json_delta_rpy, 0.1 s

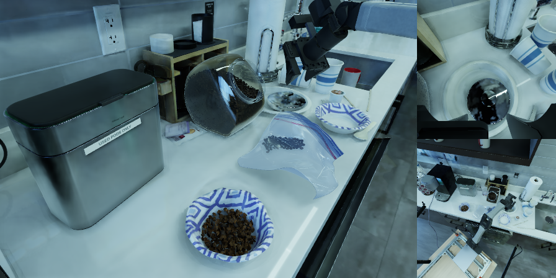R 578 -46 106, 70 -6 -71, -7 -100 1, 72. Camera 13 565 395, 74 -39 -54, -46 -89 0

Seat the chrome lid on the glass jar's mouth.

{"arm": {"position": {"x": -0.2, "y": -0.2, "z": -0.5}}}
